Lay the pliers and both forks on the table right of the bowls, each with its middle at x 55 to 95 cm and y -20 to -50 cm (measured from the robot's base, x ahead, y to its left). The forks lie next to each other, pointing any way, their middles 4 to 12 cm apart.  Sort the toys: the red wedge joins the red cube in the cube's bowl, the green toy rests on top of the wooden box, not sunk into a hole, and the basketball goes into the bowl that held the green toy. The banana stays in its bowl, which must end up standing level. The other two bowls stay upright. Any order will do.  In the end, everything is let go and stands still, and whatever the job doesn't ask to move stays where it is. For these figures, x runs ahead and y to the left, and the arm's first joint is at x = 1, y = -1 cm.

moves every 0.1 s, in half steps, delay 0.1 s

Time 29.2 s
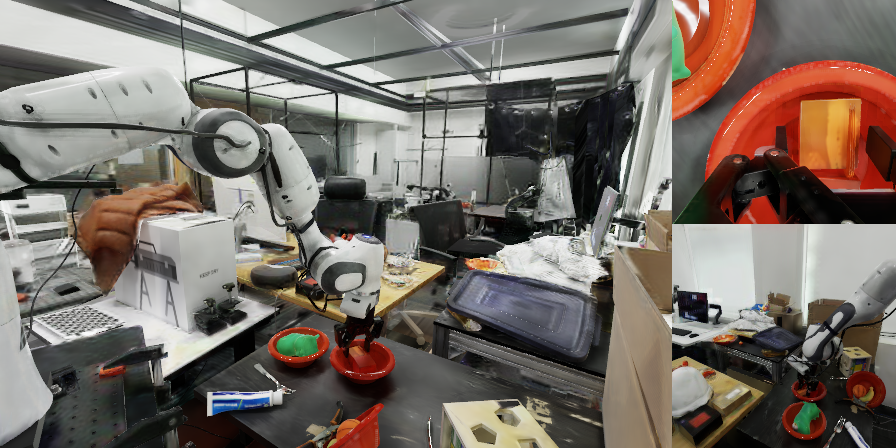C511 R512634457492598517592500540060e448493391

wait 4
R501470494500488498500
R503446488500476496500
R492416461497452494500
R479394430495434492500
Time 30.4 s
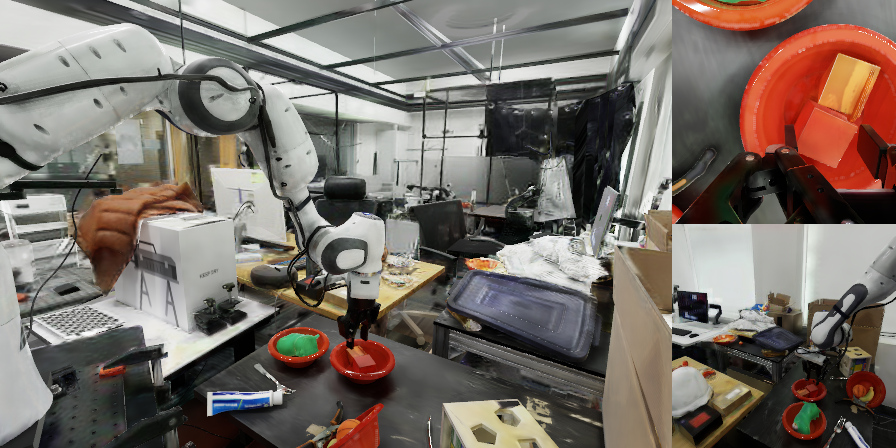C511 R510620443492599509569498573044e447476385

R386486330499418490500
R386486336499416490500
R389480342501416490500
R391478345501416490500
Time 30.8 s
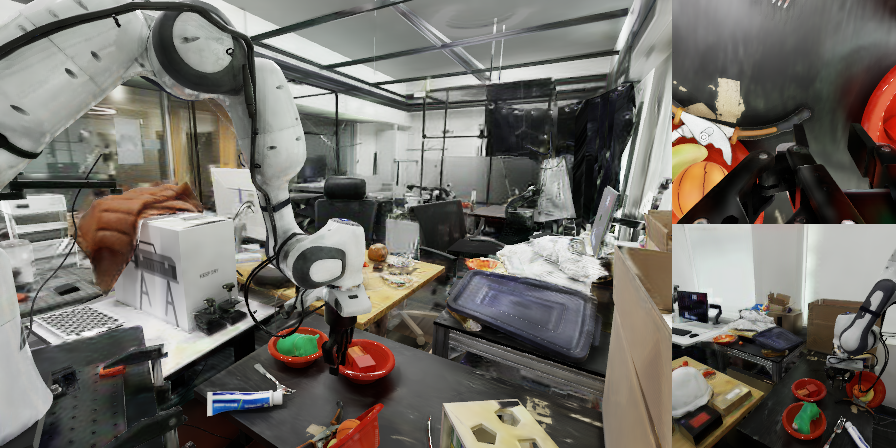C511 R497621417494600502536500593035e447463376

R398482349501418490500
R404488354501420490500
R424508391503436492500
R441526427505452491500
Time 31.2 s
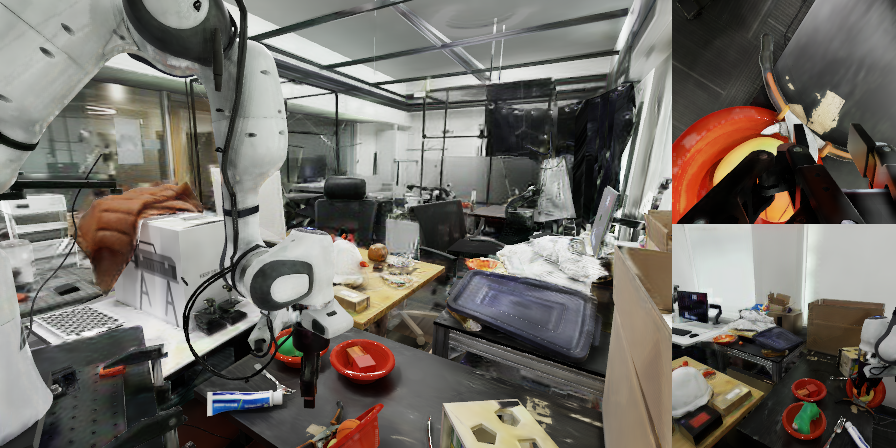C511 R484621393497600498499502600035e446456369

R465532469505468493500
R482536496506480495500
R491528511506486495500
R497520516506488495500
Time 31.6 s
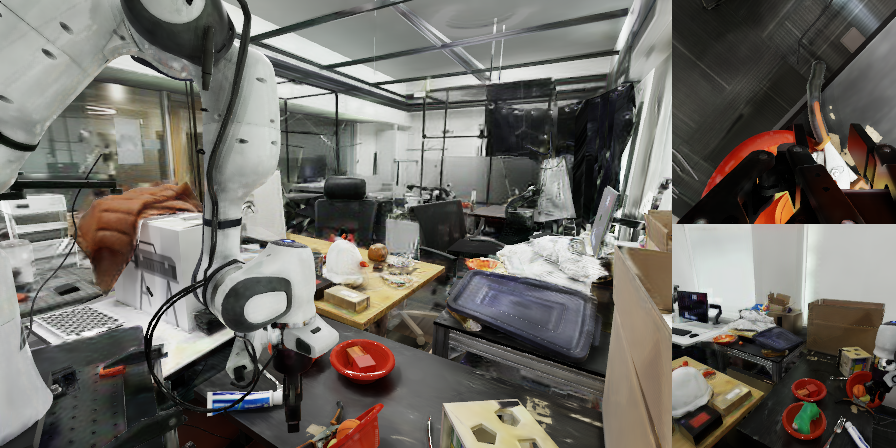C511 R478625384498600497487503599035e447457368

R501514516506488495500
R505510516506490495500
R505508516508490495500
R505508516508490495500
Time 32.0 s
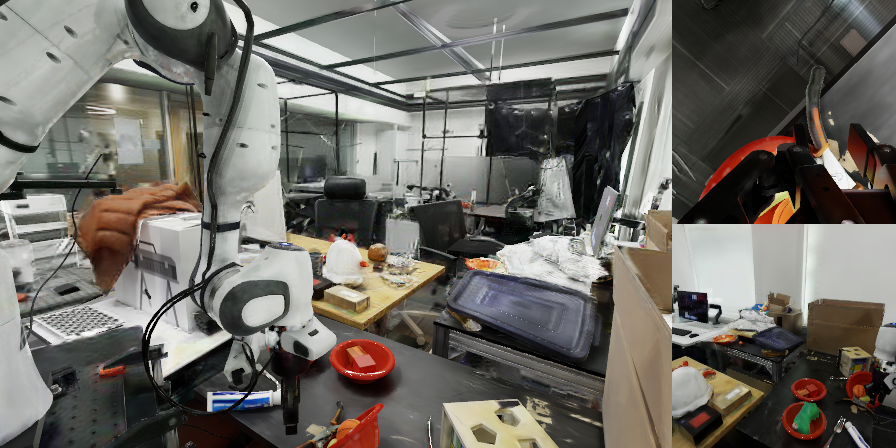C511 R477626385499600497486502599035e447458369

R503510512506492497500
R501508506504494500500
R502506504
R502502504
